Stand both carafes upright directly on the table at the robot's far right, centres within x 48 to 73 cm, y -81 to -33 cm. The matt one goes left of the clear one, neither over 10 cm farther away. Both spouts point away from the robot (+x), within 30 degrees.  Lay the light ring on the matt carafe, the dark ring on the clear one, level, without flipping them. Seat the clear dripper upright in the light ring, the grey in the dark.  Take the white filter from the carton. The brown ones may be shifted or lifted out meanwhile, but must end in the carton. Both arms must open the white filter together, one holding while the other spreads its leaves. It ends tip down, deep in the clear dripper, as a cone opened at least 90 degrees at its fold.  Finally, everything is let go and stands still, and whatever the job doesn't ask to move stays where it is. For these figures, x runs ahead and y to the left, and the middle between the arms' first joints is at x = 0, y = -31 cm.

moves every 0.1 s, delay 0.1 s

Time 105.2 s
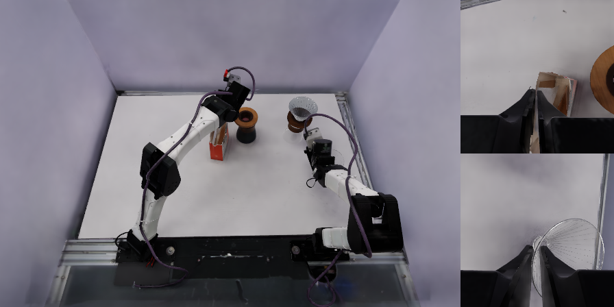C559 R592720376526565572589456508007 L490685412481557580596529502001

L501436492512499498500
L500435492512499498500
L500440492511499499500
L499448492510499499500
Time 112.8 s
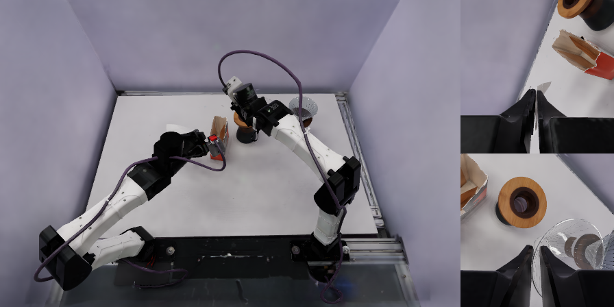C559 R519673397490562577577456546007 L477668372549529583538578450001

R500506500497498498495
R500505500
hold
hold
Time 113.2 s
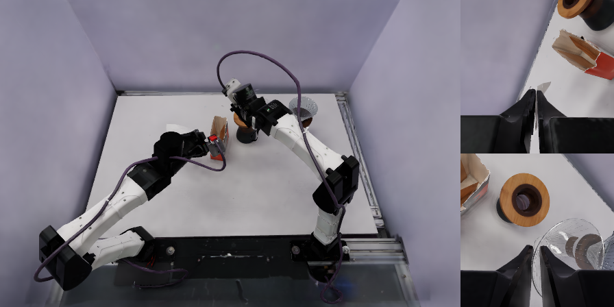C559 R519675396490565575575456549007 L477668372549529583538578450001

R500497500
R500497501
hold
hold
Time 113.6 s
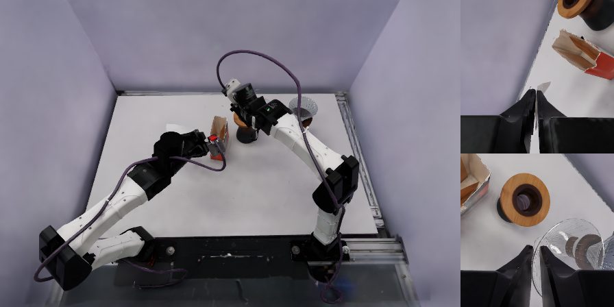C559 R519674397489565575575456549007 L477668372549529583538578450001

hold
hold
R495503506499497500495
R490505513497493499495
R484508519495489499495
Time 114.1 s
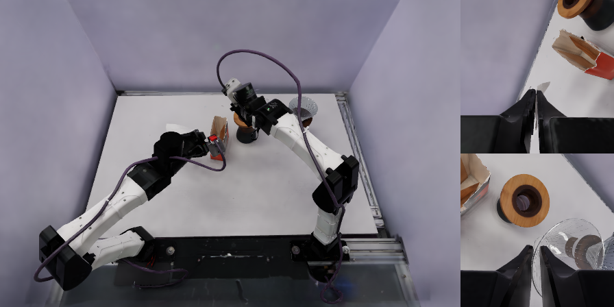C559 R518674398488565575575456550007 L477668372549529583538578450001

R482511522494486498495
R481513520493484497495
R480513519493483497495
R480515516493483498495
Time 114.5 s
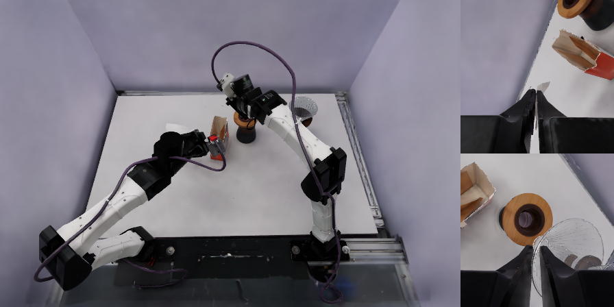C559 R513677407480569570567458561007 L477668372549529583538578450001

R482518513493484498495
R488522506494488498495
R493523500496492498495 L500500500500500500504
R496522497498495499495
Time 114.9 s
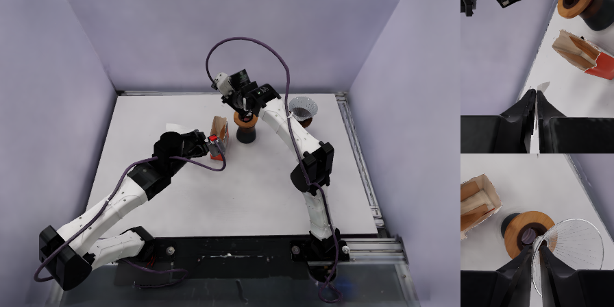C559 R509682411474573564559460570007 L477668372549529583538578450001

R497522497499497500495
R497515498
R497508499503499503495
R497496500504499504495
